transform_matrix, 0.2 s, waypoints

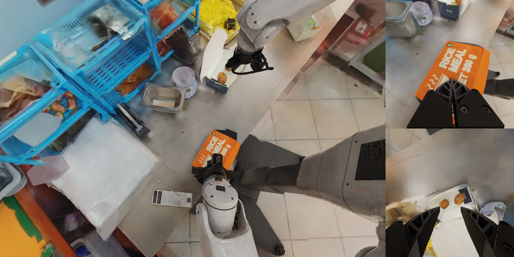R 403 -286 173, 3 -22 -97, 53 83 -17, 43. L 344 91 96, 15 -51 -85, -95 -32 3, 0. Camera 392 191 770, 11 -26 -96, -91 -41 1
right matrix: -0.850 0.526 0.027 0.403 0.508 0.833 -0.221 -0.286 -0.139 -0.174 -0.975 0.173; gripper: 0.043
left matrix: 0.283 -0.948 0.146 0.344 -0.799 -0.317 -0.511 0.091 0.531 0.028 -0.847 0.096; gripper: 0.000

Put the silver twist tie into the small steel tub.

right matrix: -0.851 0.525 0.027 0.404 0.507 0.833 -0.221 -0.286 -0.139 -0.174 -0.975 0.173; gripper: 0.044
left matrix: 0.323 -0.933 0.160 0.336 -0.790 -0.358 -0.497 0.092 0.521 0.034 -0.853 0.085
